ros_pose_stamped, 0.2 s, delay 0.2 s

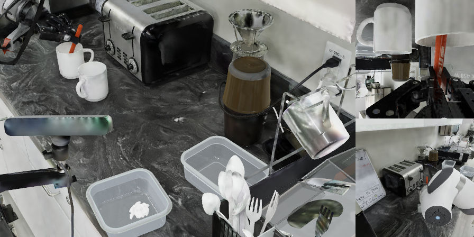R 549 131 131, 55 -75 -37, 81 59 1, 12. Camera 91 -1063 761, 45 66 -59, 83 -56 0
pose: {position: {x: 0.5492, y: 0.1312, z: 0.1307}, orientation: {x: 0.376, y: 0.737, z: -0.253, w: 0.502}}
gripper: {position: 0.0125}

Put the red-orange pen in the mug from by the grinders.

pose: {position: {x: 0.5571, y: 0.1373, z: 0.1179}, orientation: {x: 0.376, y: 0.734, z: -0.257, w: 0.504}}
gripper: {position: 0.0001}
